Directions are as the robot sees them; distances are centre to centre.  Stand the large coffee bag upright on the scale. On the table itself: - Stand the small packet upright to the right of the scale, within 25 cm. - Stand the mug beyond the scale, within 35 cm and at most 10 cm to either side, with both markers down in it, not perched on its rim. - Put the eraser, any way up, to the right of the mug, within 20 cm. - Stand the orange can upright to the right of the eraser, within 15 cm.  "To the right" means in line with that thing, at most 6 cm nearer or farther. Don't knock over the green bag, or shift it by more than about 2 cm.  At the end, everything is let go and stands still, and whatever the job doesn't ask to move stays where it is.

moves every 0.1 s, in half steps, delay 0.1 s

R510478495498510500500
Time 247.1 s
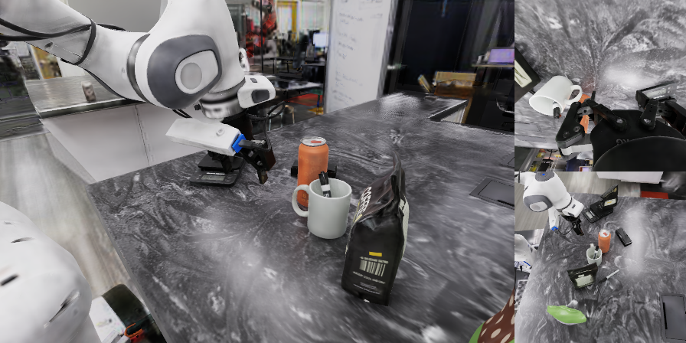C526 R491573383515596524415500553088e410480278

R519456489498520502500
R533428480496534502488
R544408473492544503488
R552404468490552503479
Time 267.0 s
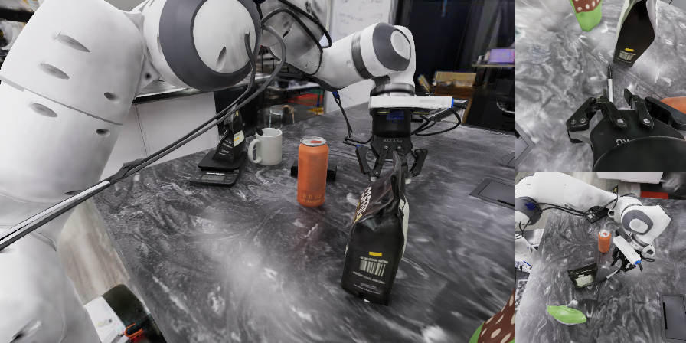C526 R565579373489583445402500520043e477503343

R507498510
R507500508
R504500506
hold
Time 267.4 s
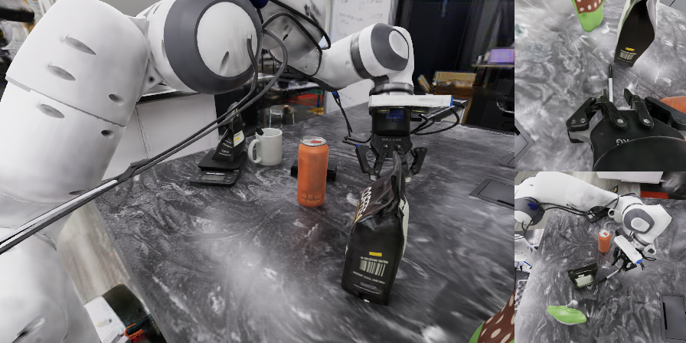C526 R565579374490582444402500519043e477504344

hold
hold
hold
hold
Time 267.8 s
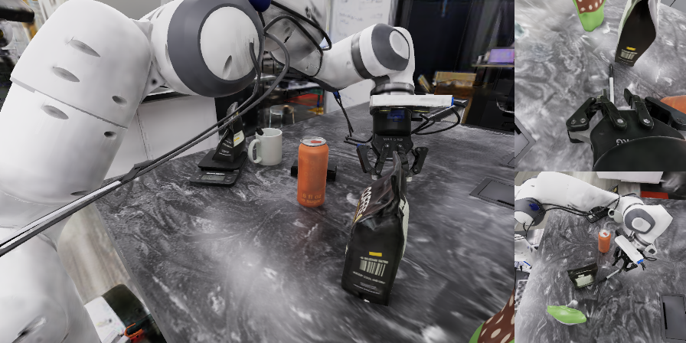C526 R566579375489582443402500519043e478505345

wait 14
R498524494
R497550490
R499568492
R502580496
R504570502
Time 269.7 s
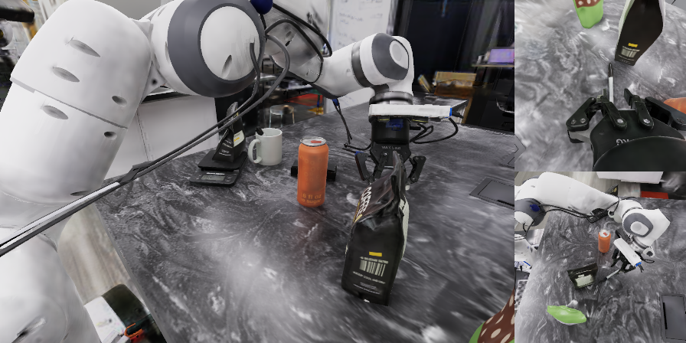C526 R565584373488581443402498518043e478505345

R506558506
R509540507
R511526507
R511516509502502496460
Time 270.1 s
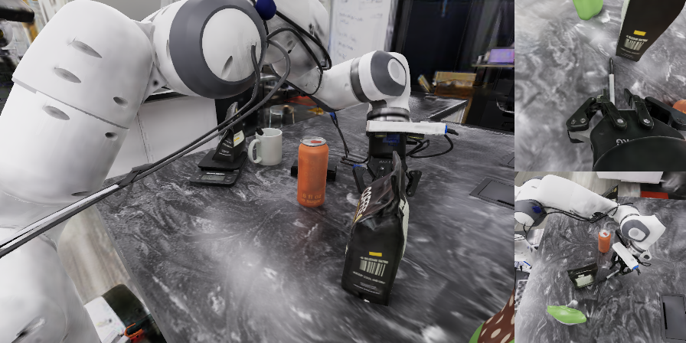C526 R564591372488581443402498518043e478506345

R511514509502502496460
R511512509502502496460
R511512507502502496469
R508510505502502496478
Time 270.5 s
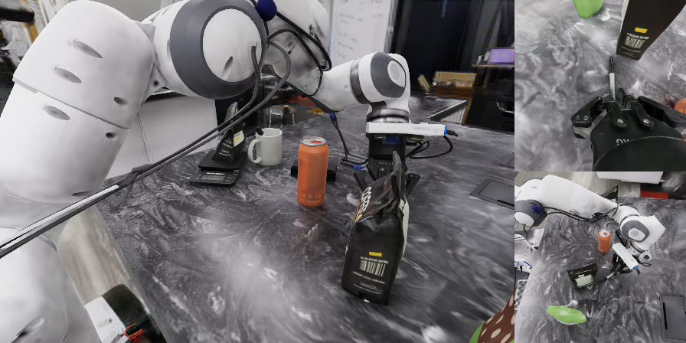C526 R565592373488582443402499519017e478506345

R506506504500502498488
R504506504500500498490
R504506504500500500490
R504506504500500500490
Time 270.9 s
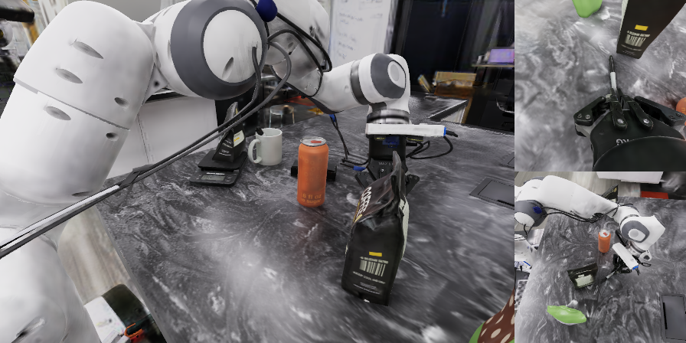C526 R565592373489582444402500520010e479506345

R504506504
R504506504
R504506504
R502506502
R500492502
R500480500
